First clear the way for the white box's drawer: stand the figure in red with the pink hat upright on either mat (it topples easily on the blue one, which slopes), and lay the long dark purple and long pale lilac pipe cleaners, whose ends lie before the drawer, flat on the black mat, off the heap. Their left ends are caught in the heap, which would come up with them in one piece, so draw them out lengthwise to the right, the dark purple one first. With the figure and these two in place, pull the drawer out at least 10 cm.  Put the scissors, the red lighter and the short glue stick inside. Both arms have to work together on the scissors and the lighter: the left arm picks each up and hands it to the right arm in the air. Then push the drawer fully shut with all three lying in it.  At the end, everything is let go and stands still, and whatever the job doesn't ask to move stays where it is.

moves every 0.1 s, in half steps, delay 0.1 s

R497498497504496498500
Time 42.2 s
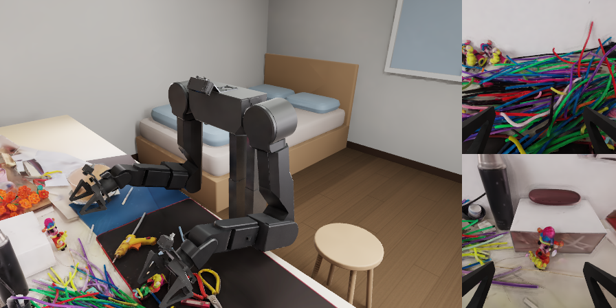C524 R371651477429535439434498575099e450664563 L451655391432538437432501574099e545665461

R492496500510492495500 L496498502
R480486495518484492493 L496498502
R466474493526478492493
R457466491532474491490
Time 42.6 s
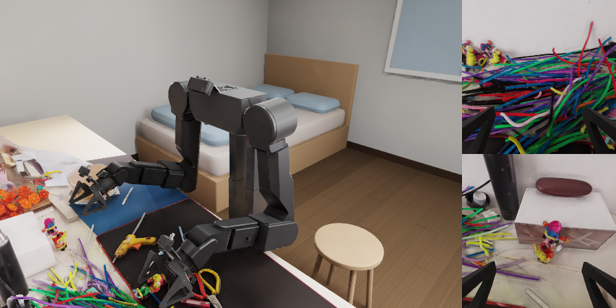C524 R371651476438546437427496569094e443663563 L451655391432538437432501574099e545665461

R457472491535472488494
R458478489535472488490
R457482491536472487494
R460490491537472485490
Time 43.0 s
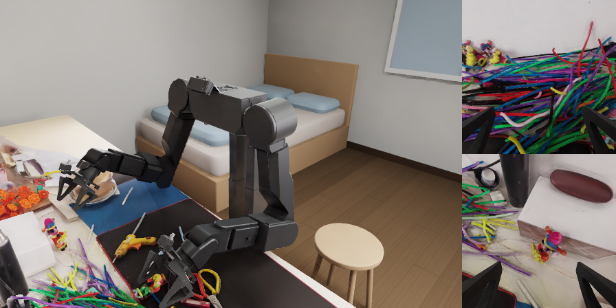C524 R366647474458567439413490549081e420654562 L451655391432538437432501574099e545665461

R456494492536472487494e382416499
R459504492536472484490e388406502
R452514503542474486494
R456514495539474484490
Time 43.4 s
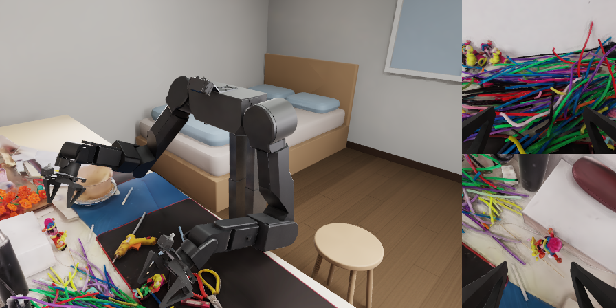C524 R360645471479585451404491525068e399638560 L451655391432538437432501574099e545665461

R459516492539474481494e397364488
R449516508542476486491e404352487
R443514516541482491495
R462516506529488491495
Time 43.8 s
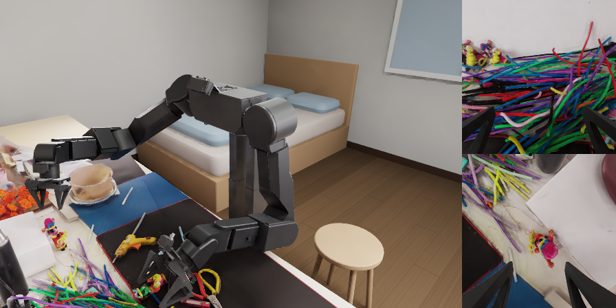C524 R355647468499596471400499502056e381616555 L451655391432538437432501574099e545665461

R473514506519494493500e473436473
R485508505510498495500
R486502506
R490500508
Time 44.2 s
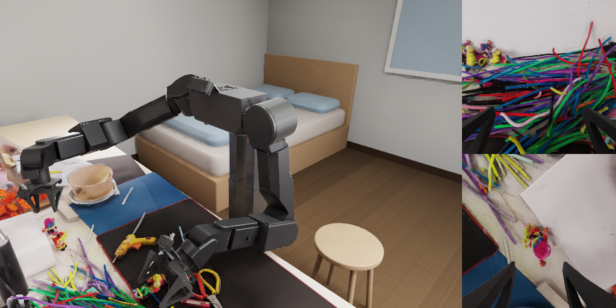C524 R353649468504598483400503495053e376605550 L451655391432538437432501574099e545665461

R493496505
R493496505
R493496505
R493496505
R494496503
R496498502
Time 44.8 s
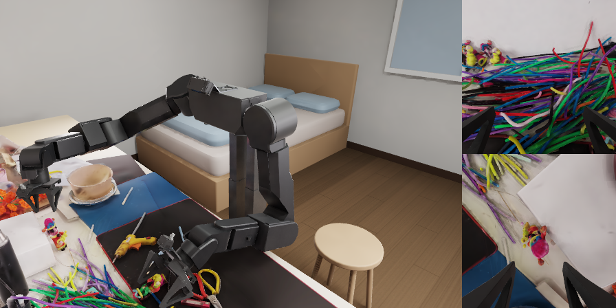C524 R352649468504598483400504496053e376605550 L451655391432538437432501574099e545665461

hold
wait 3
R501510499
R503520497
R504542496501500501492
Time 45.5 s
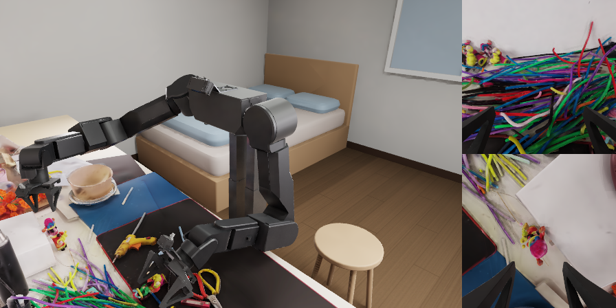C524 R351649468504598482400504497053e376604550 L451655391432538437432501574099e545665461

R507562493503500500492e497490489
R512568495506500497494e495486488
R510558504508498500500
R497522497
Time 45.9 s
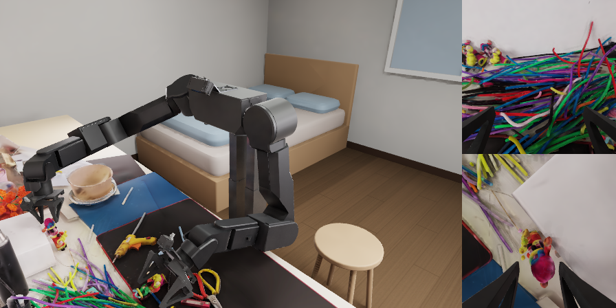C524 R353660467505598483400504496044e376604549 L451655391432538437432501574099e545665461

R501514496
R504510496e495486493
R506508497e495486493
R503502500
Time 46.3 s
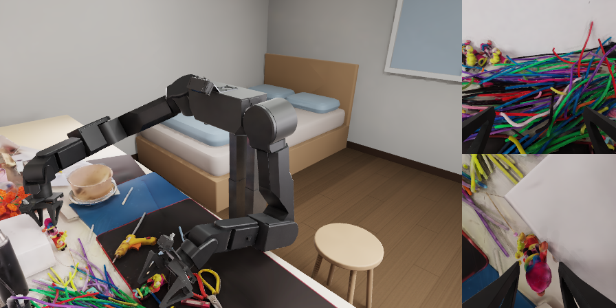C524 R352662466504598482400504497043e375603548 L451655391432538437432501574099e545665461

hold
hold
hold
R501502501500500500460
R500500500500500500460
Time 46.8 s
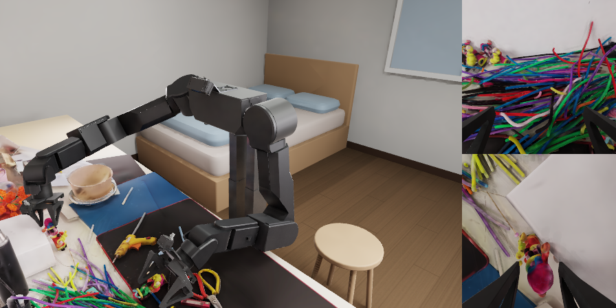C524 R352662466504598482400504496036e375602548 L451655391432538437432501574099e545665461

R500500500500500500472
R500502500500500500479
R500500500500500500479
R501500499500500500479
R501490501
R501482501
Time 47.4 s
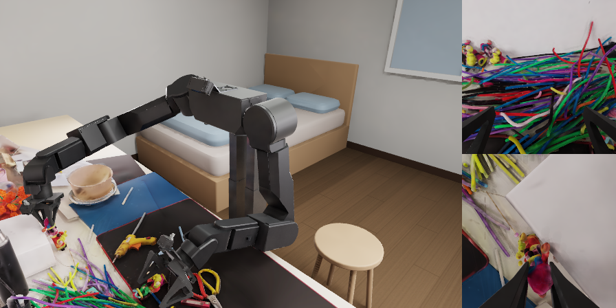C524 R352662466504598482400504497022e375601548 L451655391432538437432501574099e545665461

R507456498
R515432492e489454509
R541420478496494502490e488446505
R561422474500490506490
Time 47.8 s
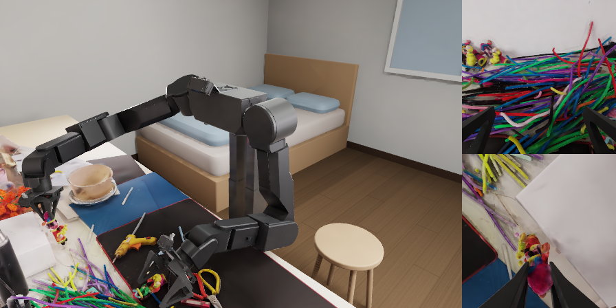C524 R354653466505598483400505499022e374598549 L451655391432538437432501574099e545665461

R603452463500476500490
R624472452499466499490
R632488449499460499490e496478456
R644496441497452497490e495476439
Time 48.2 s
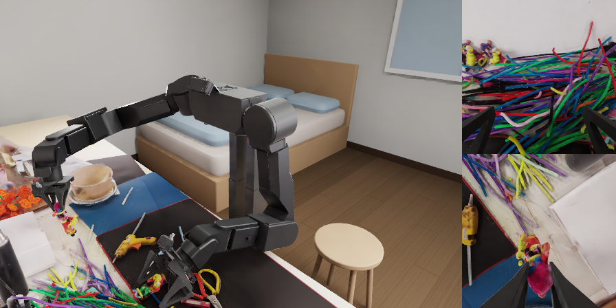C524 R369645462505599484401503487022e373593548 L451655391432538437432501574099e545665461

R640498449500450503490
R640502452500454500490
R640506452499456499490
R633508453499458499490e511482413
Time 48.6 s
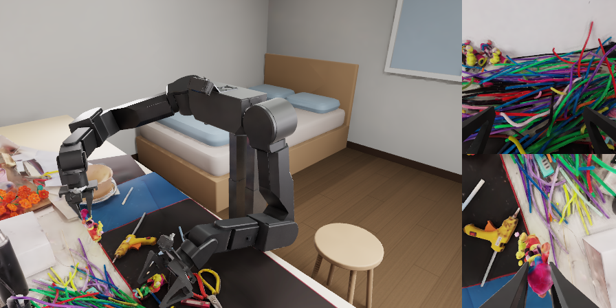C524 R394645452510599486409503460022e373591536 L451655391432538437432501574099e545665461

R620526460501468499490e514480416
R603534469501478501490
R584548476500488500490
R569558486503492497490e517514451
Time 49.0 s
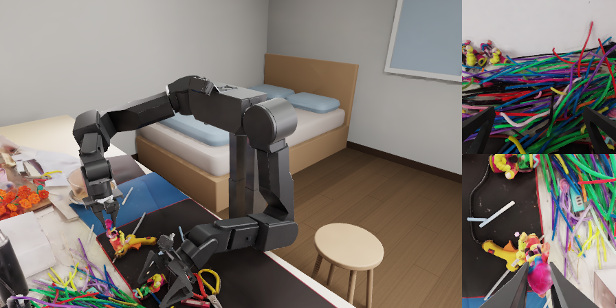C524 R413648444510598486417501445022e375590523 L451655391432538437432501574099e545665461

R547560496504496496490e514506464
R523546502
R510524498
R507516495
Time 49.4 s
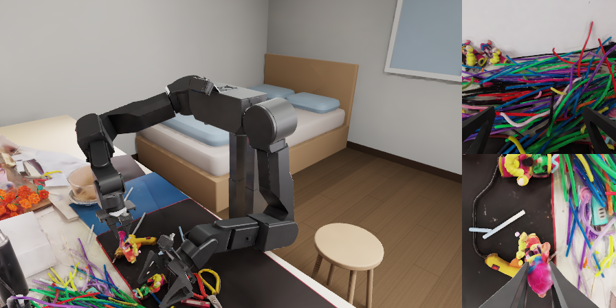C524 R419658444512599488418503443022e377592518 L451655391432538437432501574099e545665461

R510508495e504494487
R512508495e504494487
R511508499
R508500494
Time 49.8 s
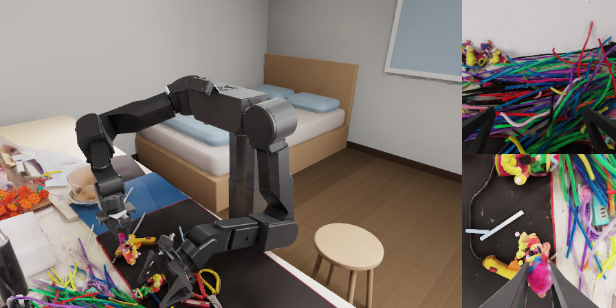C524 R419660444512598488418503443022e378592517 L451655391432538437432501574099e545665461

R508500494
R507500495
R503500497
hold
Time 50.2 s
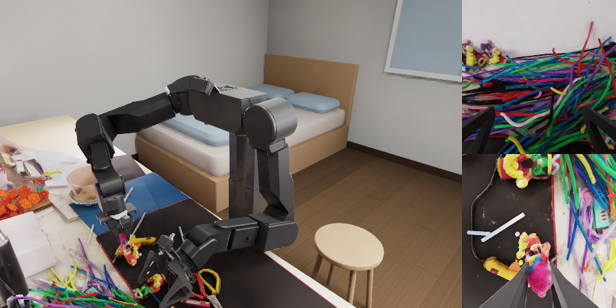C524 R420659443512598488418503443022e378592516 L451655391432538437432501574099e545665461

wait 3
R501500501500500500514
hold
hold
R501500501500498500491
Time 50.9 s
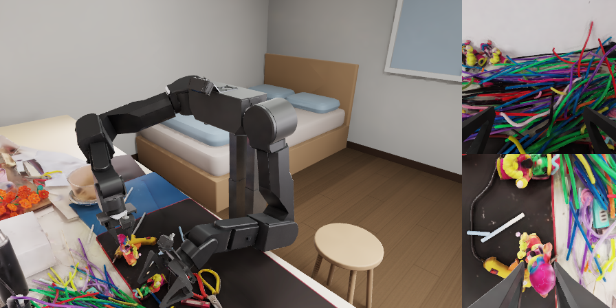C524 R420659443512598488418503443033e378592516 L451655391432538437432501574099e545665461

R501500501500498500489
R500500500500500500493
hold
hold
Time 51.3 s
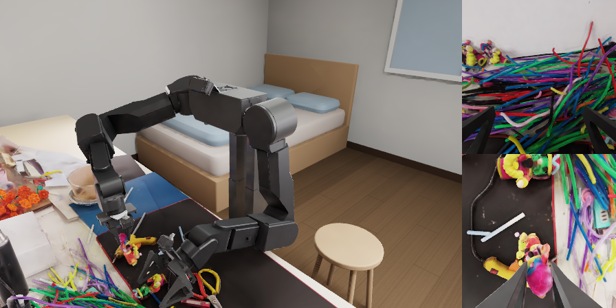C524 R420660443512598488418503443025e378592516 L451655391432538437432501574099e545665461

hold
R500498500500500500504
hold
hold
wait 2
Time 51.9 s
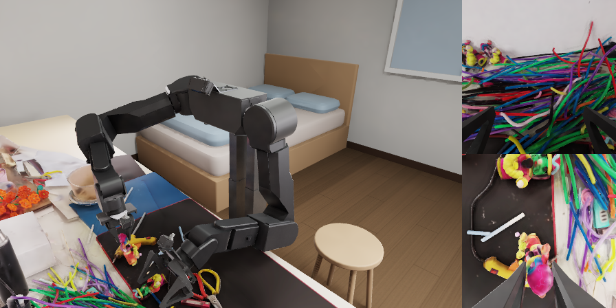C524 R420660443512598488418503443028e378592516 L451655391432538437432501574099e545665461

hold
R501500499500500500516
R501500499500500500516
R501500499500500500510
hold
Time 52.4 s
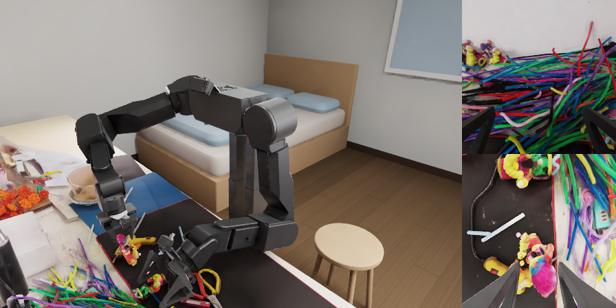C524 R420659443513598488418503443043e378592516 L451655391432538437432501574099e545665461

hold
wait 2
R500500500500500500516
R500500500500500500516
R500500500500500500509
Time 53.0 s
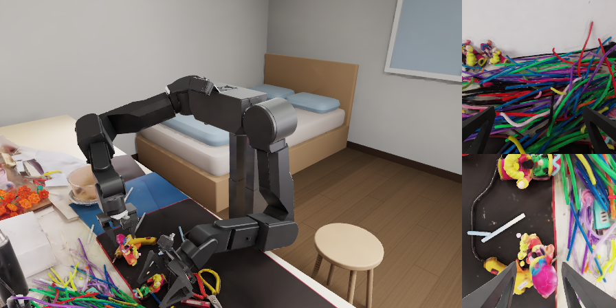C524 R421659443513598488418503443054e378592516 L451655391432538437432501574099e545665461

hold
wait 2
R499490501
R497480503
R485462508
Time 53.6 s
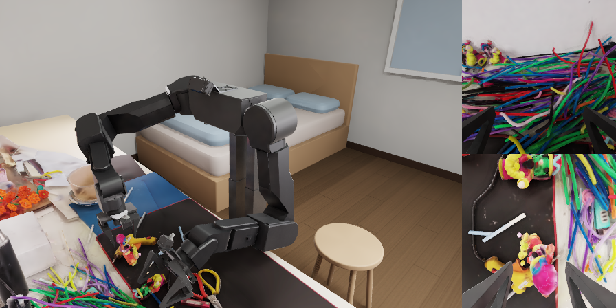C524 R421659443513599488418504443058e378591516 L451655391432538437432501574099e545665461

R478448515
R450458525e480452544
R423480538496502502500e476458562
R398512554497504503500
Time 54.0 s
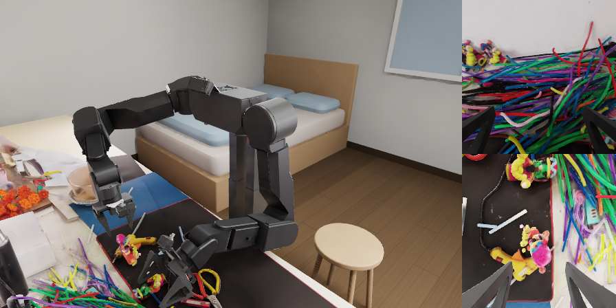C524 R417650445514598487420503441058e376585520 L451655391432538437432501574099e545665461

R393536559500506503500
R387554557502508504492
R391562555500508503492
R397578558503508500484
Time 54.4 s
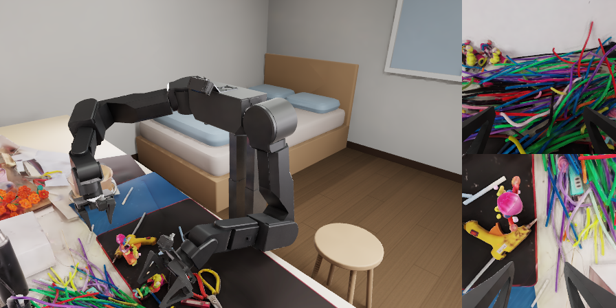C524 R399654453512598483421499439053e373582532 L451655391432538437432501574099e545665461

R398584562503508500489
R402580558504508501485
R411574557504508501492
R430558545504508501492e503530524
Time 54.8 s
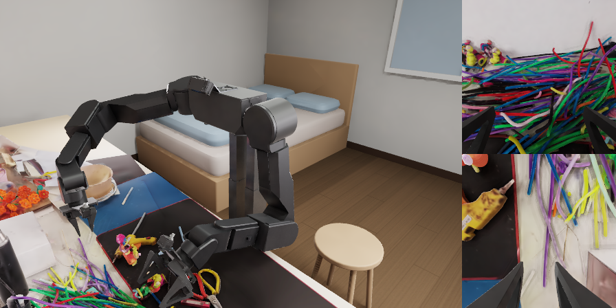C524 R383666460513597481421498439032e372586538 L451655391432538437432501574099e545665461

R450546541506508500500e503528521
R473528524503508500500
R482512517501506501500
R491506513
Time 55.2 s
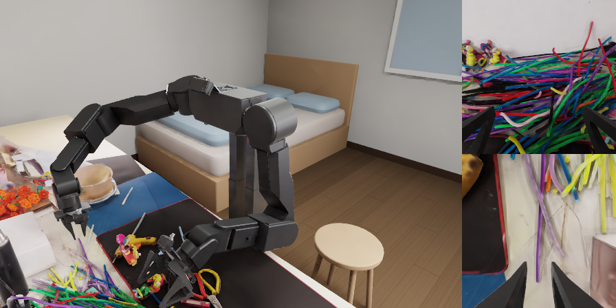C524 R376672465512598483420499440026e372589539 L451655391432538437432501574099e545665461

R491508516
R491508516
R491508516
R494508513
R498508509
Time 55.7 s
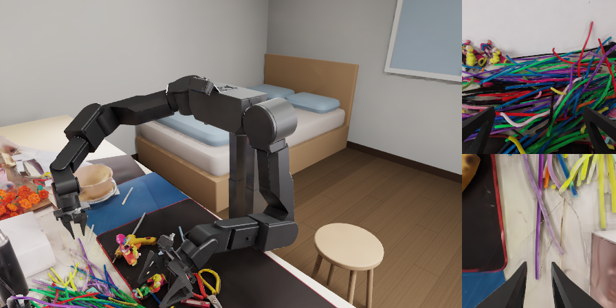C524 R375673466512598483419499441026e372589540 L451655391432538437432501574099e545665461

R500504503
hold
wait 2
R500508500
R500514500
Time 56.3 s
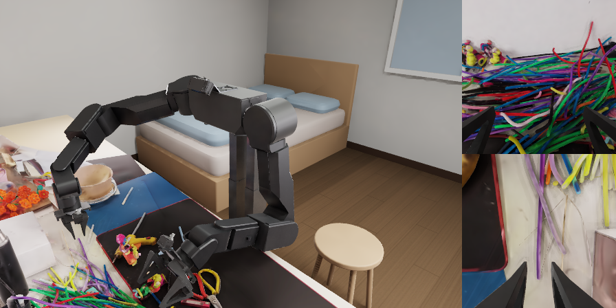C524 R375674467512598483419500441026e372590541 L451655391432538437432501574099e545665461

R503528497500502500495
R505538491500502500495
R508542491501502499495
R513540485
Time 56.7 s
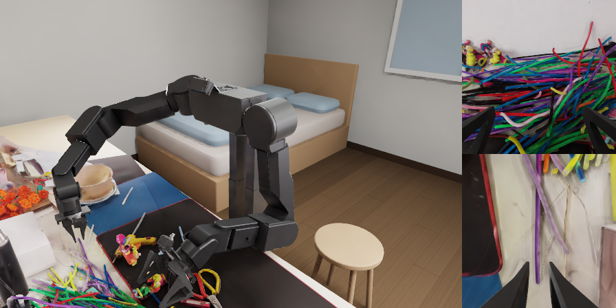C524 R373679468511598483417499444021e373592541 L451655391432538437432501574099e545665461

R515530484
R512524487
R509514490
R509510490
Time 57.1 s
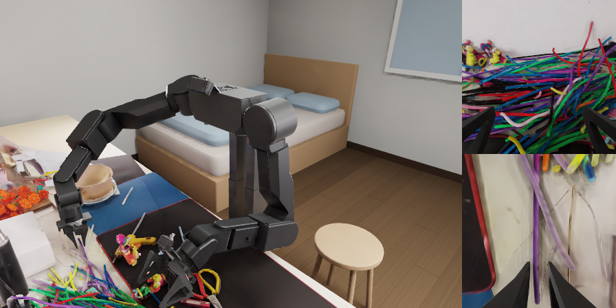C524 R374684466511598483417499444020e374595538 L451655391432538437432501574099e545665461

R511506491
R511506491
R512504489500496500495
R512502489500496500495
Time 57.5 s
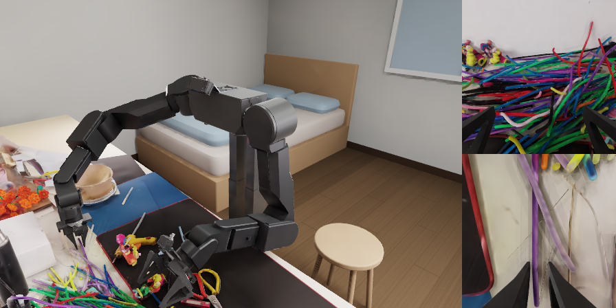C524 R374684466511598483417499444018e374596538 L451655391432538437432501574099e545665461

R512502489500496500495
R512502489500498500495
R508500491500498500495
R507500495500498497495
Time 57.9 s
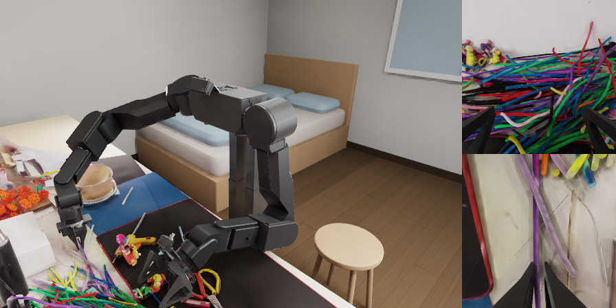C524 R374685465511598482417499444009e374596537 L451655391432538437432501574099e545665461

R504500498501498499495
hold
hold
hold
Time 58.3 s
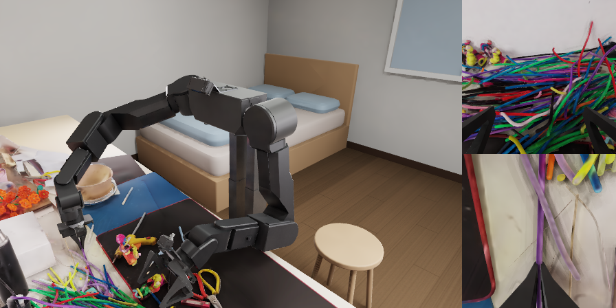C524 R375685465512598483418500443003e374596536 L451655391432538437432501574099e545665461

R497500500500500500509
R495500506
R492500509
R485500519
R479498527
R474498535
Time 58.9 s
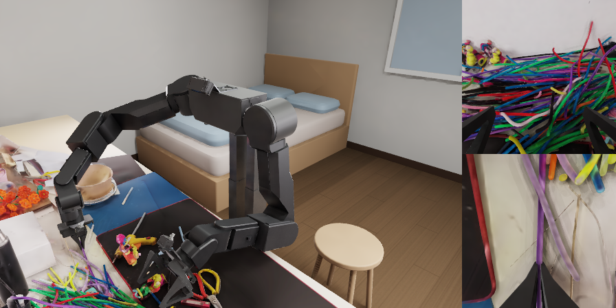C524 R376685465513598483419500442003e374596537 L451655391432538437432501574099e545665461

R466498544
R460498553
R459498555e497496545
R452496562e498496550
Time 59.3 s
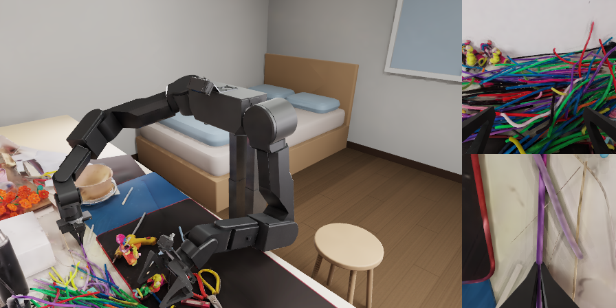C524 R371685472513598483419501441003e373595541 L451655391432538437432501574099e545665461

R447494565500506503500
R447498568500506503500
R450496565501502501500
R446490559503500503500
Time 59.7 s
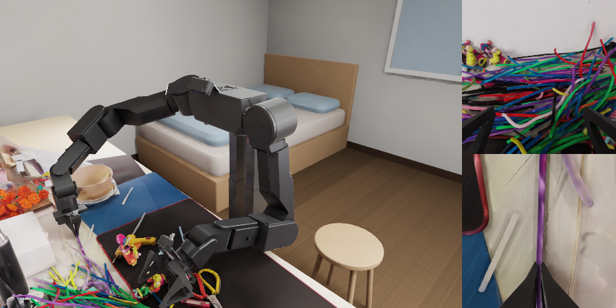C524 R363685483512598484419500441003e373593549 L451655391432538437432501574099e545665461

R437484559503498506500
R429478558505498507500
R424472555503500508500
R429474549503498508500
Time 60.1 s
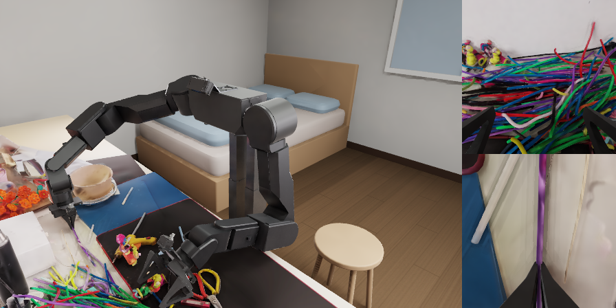C524 R354684493511599487422500437003e373591552 L451655391432538437432501574099e545665461

R436478553505496507500
R450482541503500506500
R462482530502502504500
R478488518
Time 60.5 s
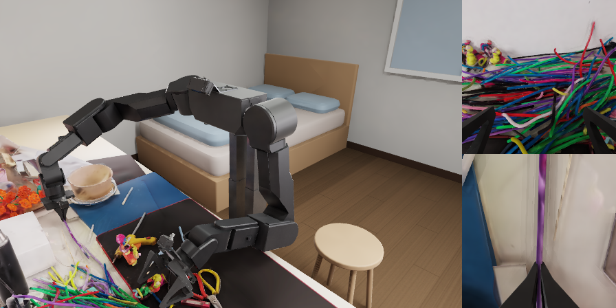C524 R344681500508599490424500435003e372587552 L451655391432538437432501574099e545665461

R485490511e501502511
R492492506e502502513
R493492502
R498500509
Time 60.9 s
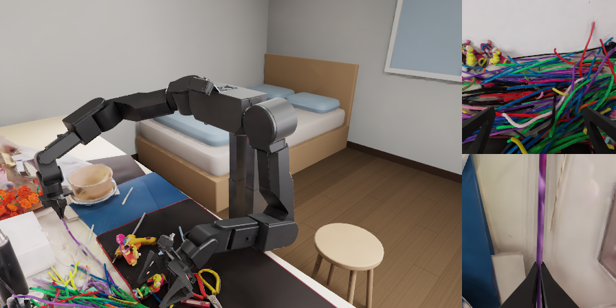C524 R342680501507599491425499434003e372587552 L451655391432538437432501574099e545665461

R498500509
R498500509
R500500506
hold
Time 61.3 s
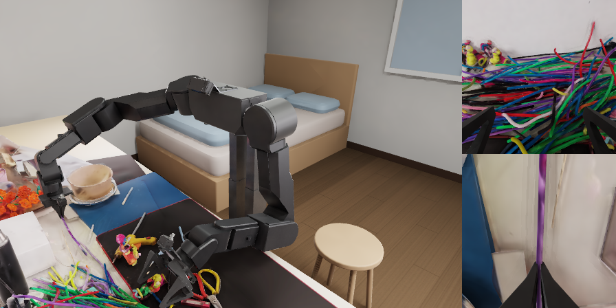C524 R342680502507599491424499435003e372587553 L451655391432538437432501574099e545665461

hold
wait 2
R499490499497500497490
R496480496496500496498
R500458497494500495498
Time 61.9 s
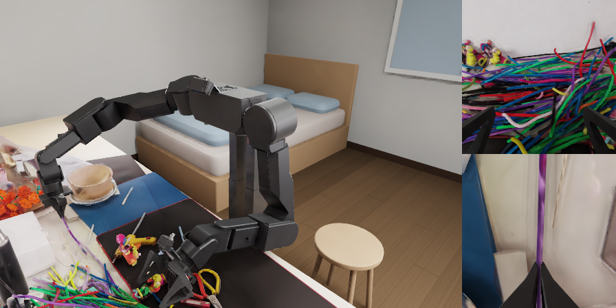C524 R343679502509599490424500435003e372587554 L451655391432538437432501574099e545665461

R507440498490500493498
R537430504490502496498
R573436512493500499498
R612460525496492499498
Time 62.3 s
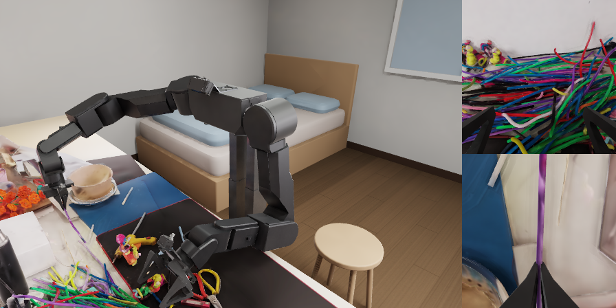C524 R347671505512598486422501438003e373583562 L451655391432538437432501574099e545665461

R628474534497492500498
R647490543498490496498
R656502551500488494498
R658506548501490496498
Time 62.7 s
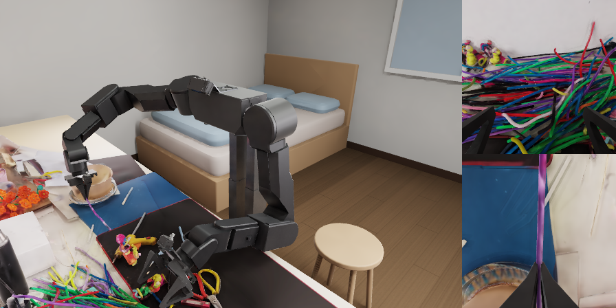C524 R368665511510598483422497438003e378579581 L451655391432538437432501574099e545665461

R659504538500492494498e530506559
R665506520498494493498e520518537
R665506505498496493498
R664502494497494494498
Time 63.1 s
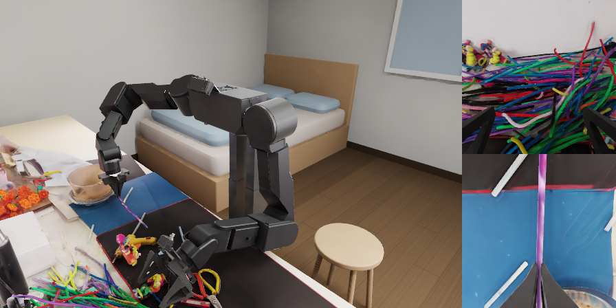C524 R395668519510598485421498439003e383581591 L451655391432538437432501574099e545665461

R666506498498494493498
R670512502500494492498
R675510494498492490498
R674508492498492490498
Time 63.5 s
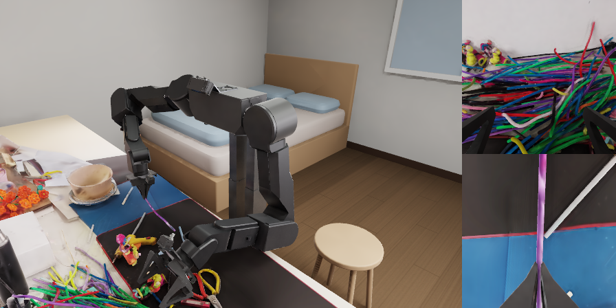C524 R420670519507598484418496442003e383590589 L451655391432538437432501574099e545665461

R668510495498492490498e517636445
R649522496498492487498e532636453
R626532495496496486498
R573536490
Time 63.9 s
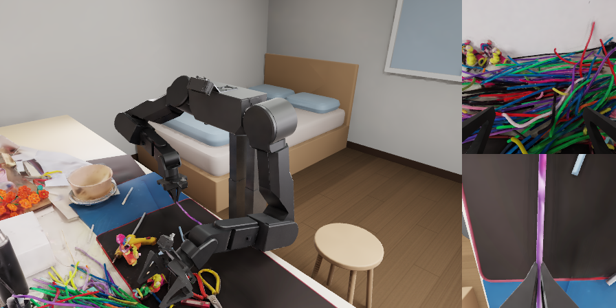C524 R448675518510598483419498441003e386613579 L451655391432538437432501574099e545665461

R555542499503496494498
R526538501
R513526498
R507512498
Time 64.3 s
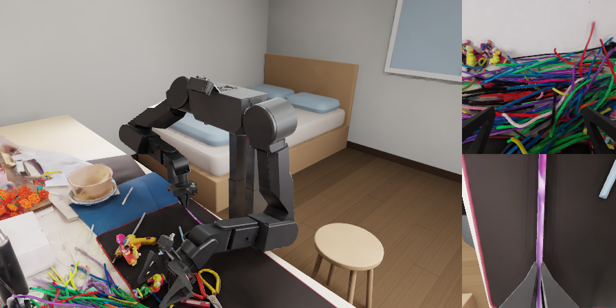C524 R456681518511598483420499440003e390623576 L451655391432538437432501574099e545665461

R508506497
R508504497499498499520
R508504497499498499520
R508504497500498497516
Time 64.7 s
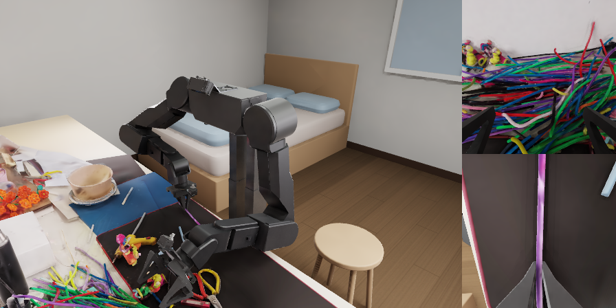C524 R455681518511598483420499440013e390623575 L451655391432538437432501574099e545665461

R507502498
hold
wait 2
R497488497
R496476496
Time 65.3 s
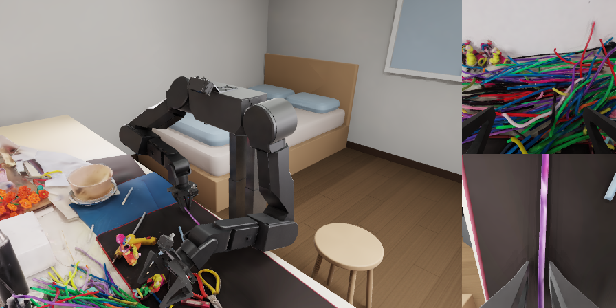C524 R456682517512598483420500440021e390623575 L451655391432538437432501574099e545665461

R474454482
R452434467
R411436441492500506500
R385450437495500509500
